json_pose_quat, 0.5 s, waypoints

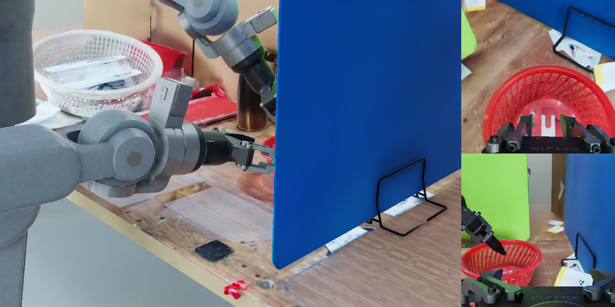R 417 -215 136, 95 14 -27, 14 -99 -1, 103. L 569 -97 85, 42 -41 -81, -70 -71 -1, 34. Camera -112 -908 483, 50 78 -38, 84 -54 -1
{"right": {"position": [0.417, -0.215, 0.136], "rotation": [0.047, -0.796, -0.052, -0.601], "gripper": 0.103}, "left": {"position": [0.569, -0.097, 0.085], "rotation": [0.113, 0.879, -0.364, 0.285], "gripper": 0.034}}

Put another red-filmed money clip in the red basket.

{"left": {"position": [0.561, -0.091, 0.103], "rotation": [0.114, 0.878, -0.367, 0.285], "gripper": 0.035}}
